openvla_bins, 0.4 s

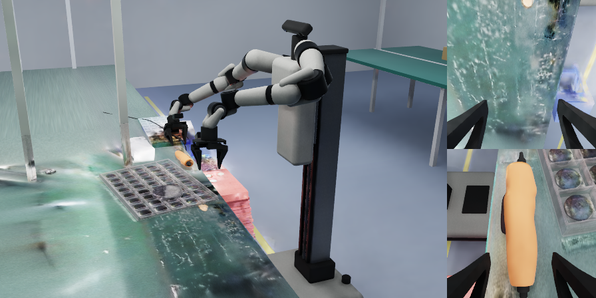R -206 -30 2282, 25 88 -39, -94 12 -33, 58. L -48 58 1681, 0 99 16, 94 -5 33, 66. Camera 826, 0 -94 -34

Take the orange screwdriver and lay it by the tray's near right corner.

132 100 116 128 128 128 163 128 128 128 128 128 128 189
